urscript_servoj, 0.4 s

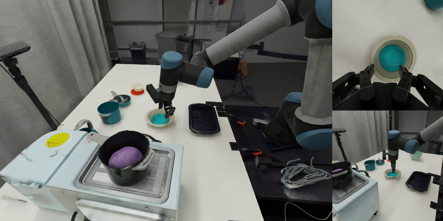R joints -193 -71 108 -137 -100 -44, 596 -49 96, 12 -21 -97, 49 -84 24, 58. Camera 575 564 564, 1 -80 -60, -100 -1 0
servoj([-3.3767, -1.2347, 1.8837, -2.3829, -1.7454, -0.7724])
rq_move(82)

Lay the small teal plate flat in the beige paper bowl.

servoj([-3.3752, -1.2766, 1.8571, -2.3254, -1.7510, -0.7719])
rq_move(0)
